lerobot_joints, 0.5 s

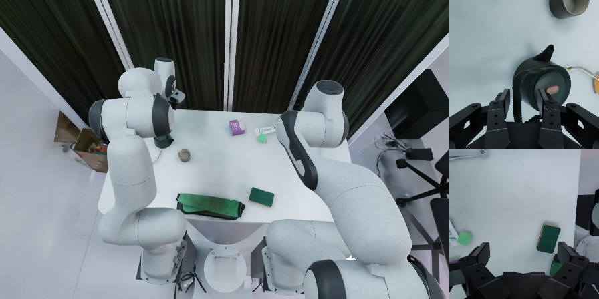R joints 1 -40 0 -153 -1 113 46, 329 -247 312, -2 -1 -100, -100 -1 2, 85. L joints 5 32 1 -105 8 117 62, 552 335 84, -35 10 -93, -90 25 36, 36. Camera -149 6 1141, 48 2 -88, 7 -100 2
{"right_j1.pos": 1.1, "right_j2.pos": -40.0, "right_j3.pos": 0.1, "right_j4.pos": -153.5, "right_j5.pos": -0.7, "right_j6.pos": 112.6, "right_j7.pos": 45.8, "right_grip.pos": 100, "left_j1.pos": 5.1, "left_j2.pos": 31.8, "left_j3.pos": 1.0, "left_j4.pos": -105.0, "left_j5.pos": 7.9, "left_j6.pos": 116.8, "left_j7.pos": 61.8, "left_grip.pos": 42}

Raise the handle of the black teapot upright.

{"right_j1.pos": 1.1, "right_j2.pos": -40.0, "right_j3.pos": 0.1, "right_j4.pos": -153.5, "right_j5.pos": -0.7, "right_j6.pos": 112.6, "right_j7.pos": 45.8, "right_grip.pos": 100, "left_j1.pos": 5.5, "left_j2.pos": 30.7, "left_j3.pos": 0.9, "left_j4.pos": -107.0, "left_j5.pos": 7.8, "left_j6.pos": 118.8, "left_j7.pos": 61.7, "left_grip.pos": 42}
